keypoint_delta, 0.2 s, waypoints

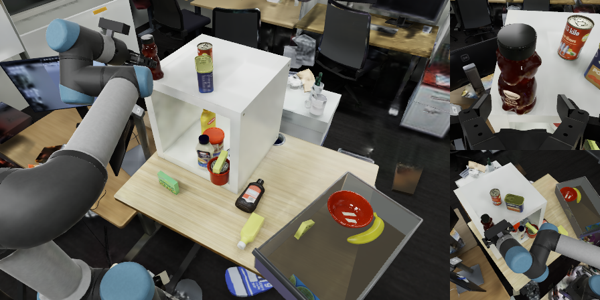R -260 481 873, 43 61 67, 86 -4 -52, 76. Camera 975, 0 71 70, 100 0 0

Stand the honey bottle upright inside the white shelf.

R473514516536480509524486476
